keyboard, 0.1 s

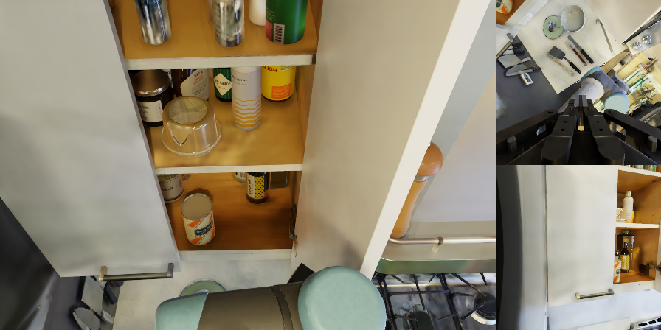R 20 641 191, -19 97 14, 80 24 -54, 1. Camera 1478, -1 75 66, 100 2 0

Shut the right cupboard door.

> d20 s2 i1 e2 j2 x1
